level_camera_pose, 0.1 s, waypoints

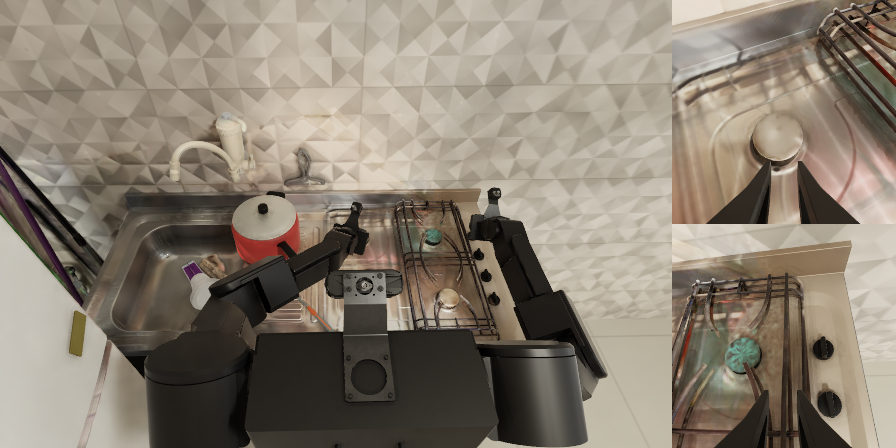R 391 822 778, -10 66 74, 99 14 1, 19. L 62 887 801, 32 61 72, 91 -1 -41, 18. Camera 1092, 0 72 69, 100 0 0
R598705445490566574599514501019 L515722450532561572591499459018

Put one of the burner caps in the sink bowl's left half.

R598706445489567574599514502020 L516722451532561572592500460024
